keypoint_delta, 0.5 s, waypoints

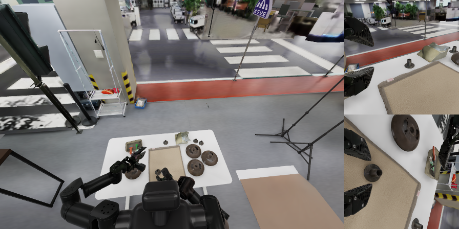R -96 1194 423, -48 64 60, 78 0 63, 50. L -239 1097 600, 41 45 79, -21 89 -40, 45. Camera 1278, 0 73 69, 100 0 0

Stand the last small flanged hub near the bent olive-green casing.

R474547533497500499505500504 L500500500499504498501496502
